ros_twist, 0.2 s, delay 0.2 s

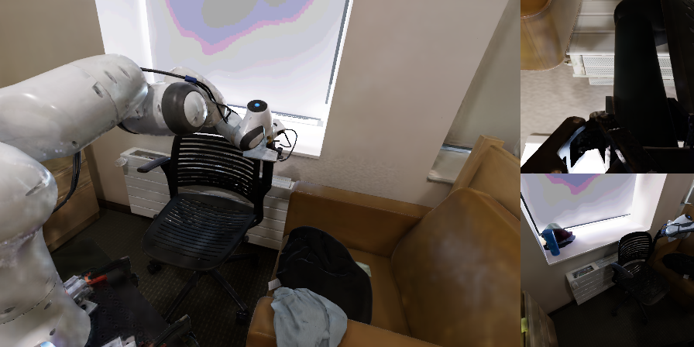R 887 177 21, 54 16 -83, -35 94 -4, 52. Camera 20 -416 523, 71 52 -48, 62 -78 8

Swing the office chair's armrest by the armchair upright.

twist: {linear: {x: 0.000, y: 0.000, z: 0.000}, angular: {x: 0.00, y: 0.00, z: 0.00}}
gripper: {position: 0.012}
